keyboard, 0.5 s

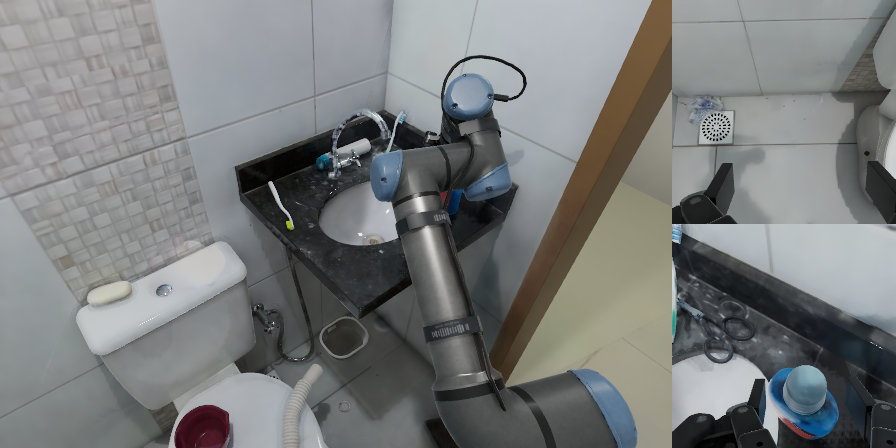R 273 547 822, 20 77 61, 95 1 -32, 56. L -580 771 186, -29 88 38, 80 0 60, 87. Camera 701, 0 68 74, 100 -1 0

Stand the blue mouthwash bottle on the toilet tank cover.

R> d1 f7 w5 x40
